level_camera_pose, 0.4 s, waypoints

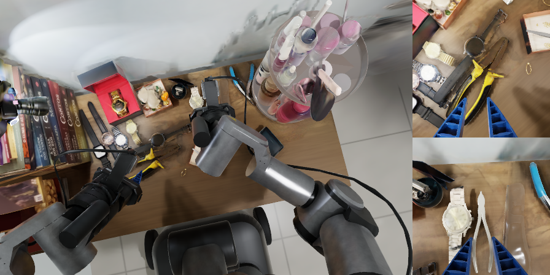R 12 817 182, -9 87 49, 98 0 18, 24. L -195 749 -7, 23 87 44, 88 0 -47, 25. Camera 862, 0 99 12, 100 0 0
R503704296491587549598500518024 L451687248523587544588500453025

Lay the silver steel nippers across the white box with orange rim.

R503702296491587549598500518000 L451687248523587544588500453024
